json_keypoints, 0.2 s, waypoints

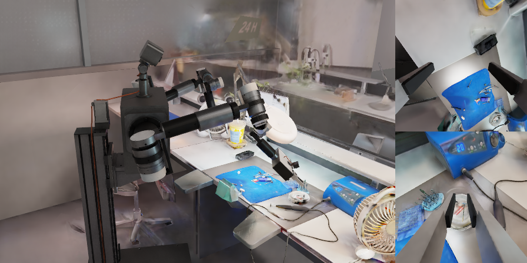R 723 -132 89, 69 -21 -69, -29 -96 -1, 16. L 444 289 172, 28 23 -93, 96 -2 28, 82. Base. Camera 57 -1515 861, 14 93 -34, 99 -15 0
{"right": {"points": [640.0, -107.0, 172.2, 728.2, -114.5, 89.1, 717.5, -149.0, 88.8]}, "left": {"points": [410.7, 261.0, 283.7, 492.8, 287.5, 185.9, 394.9, 289.6, 157.4]}, "base": [0.0, 0.0, 0.000]}

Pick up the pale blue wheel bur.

{"right": {"points": [640.1, -107.0, 172.3, 728.3, -114.4, 89.3, 717.7, -149.1, 89.0]}, "left": {"points": [412.3, 256.6, 282.2, 494.0, 282.4, 184.0, 396.6, 285.9, 156.2]}}
